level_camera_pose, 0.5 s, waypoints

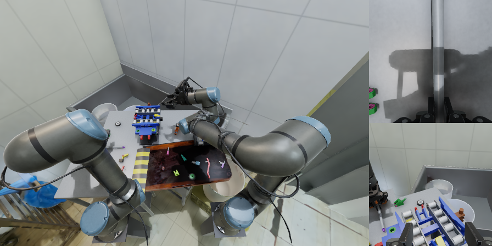R -100 583 652, -83 42 36, 40 0 92, 65. L -571 924 526, -8 100 0, 7 1 -100, 13. Camera 951, 2 77 63, 100 -2 0
R475646413417542536540500592065 L357731381492600500507501400013

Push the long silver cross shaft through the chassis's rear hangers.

L357721381491600500507501400000
